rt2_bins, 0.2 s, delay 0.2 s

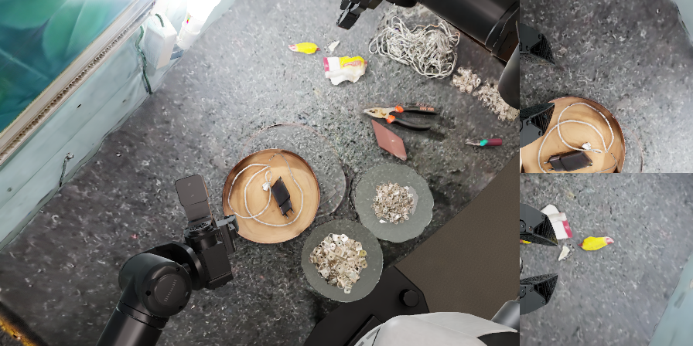R 535 -528 124, 19 11 -97, 50 -87 0, 36. L 420 9 120, 26 -16 -95, -51 -86 0, 48. Camera 303 -12 1103, 12 -13 -98, -73 -69 0

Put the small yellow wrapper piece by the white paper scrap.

0 128 128 128 128 128 128 154 128 128 128 128 128 128 117
